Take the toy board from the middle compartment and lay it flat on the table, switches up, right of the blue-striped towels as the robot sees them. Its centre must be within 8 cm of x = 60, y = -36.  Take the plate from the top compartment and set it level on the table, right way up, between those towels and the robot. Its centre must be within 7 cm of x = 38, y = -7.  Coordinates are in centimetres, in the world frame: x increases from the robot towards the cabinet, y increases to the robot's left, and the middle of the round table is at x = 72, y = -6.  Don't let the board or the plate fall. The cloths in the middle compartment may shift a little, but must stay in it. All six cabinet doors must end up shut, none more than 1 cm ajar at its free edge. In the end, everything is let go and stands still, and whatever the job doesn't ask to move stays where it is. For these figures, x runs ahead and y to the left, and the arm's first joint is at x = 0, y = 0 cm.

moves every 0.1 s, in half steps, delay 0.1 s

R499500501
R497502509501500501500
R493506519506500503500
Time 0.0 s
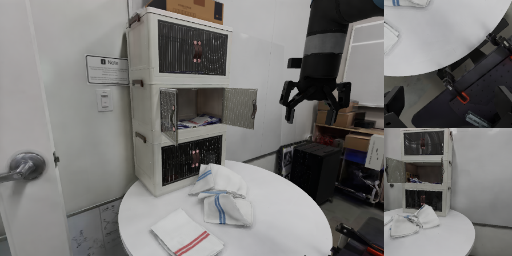C513 R575526366499600502599502487085

R490510531509498505500
R484514543513498507500
R480518556516498509500
R477522569519496512500
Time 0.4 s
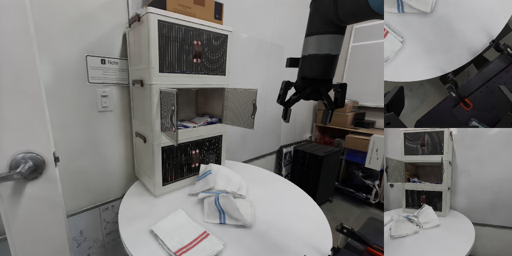C513 R573527369497600506599504488085

R473524579524496515500
R470524587527494515500
R469524594530494517500
R466522600535494519500
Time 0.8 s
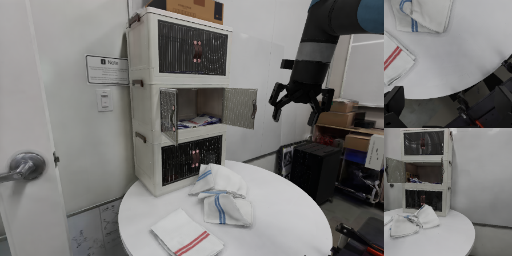C513 R570529379491598516599511490085

R466520603537492519500
R466518606540490519500
R468514604543490519500
R469512603546488518500
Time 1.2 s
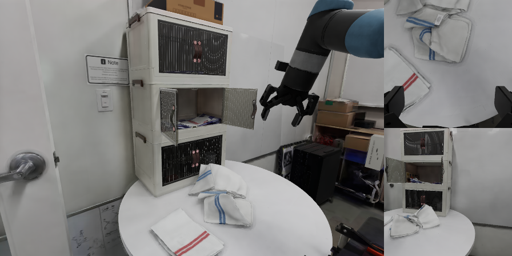C513 R566530391482594531598520496085

R470506599549488518500
R472502591550486517500
R473496584550486517500
R475492576551486515500
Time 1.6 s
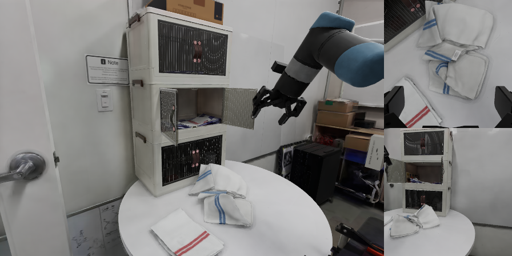C513 R562531404474584548596527506085

R478486564553484514500
R480482553554484513500
R483478542556484511500
R483476530557484510500
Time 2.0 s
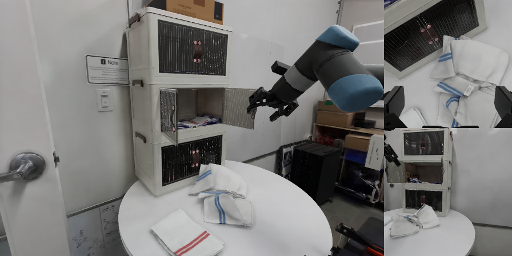C513 R559528413465569563593530518085

R485472519555484508500
R487470507555484505500
R489470498554484504500
R490470485552484503500
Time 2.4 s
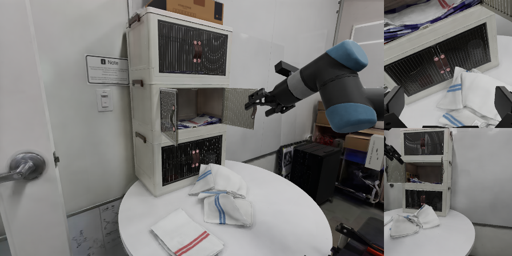C513 R557524416458551575591528532085

R491470478551484501500
R491470469550486500500
R492470462548486499500
R493472458545488499500
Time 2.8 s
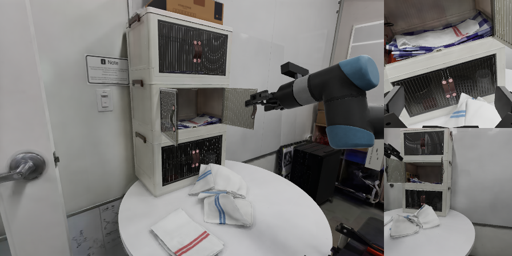C513 R556520414453533582588520543085

R493474455544488497500
R494478453539490496500
R494480453537492496500
R494484456531492496500
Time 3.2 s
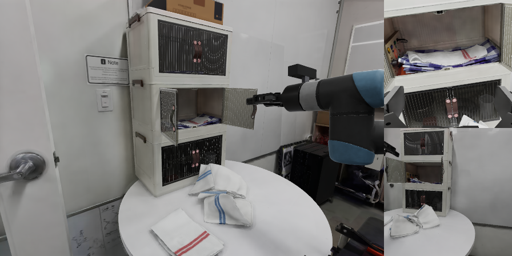C513 R555516409449517584586510550085

R495486459527494498500
R496490463523494496500
R498494470517496497500
R498498479513496498500
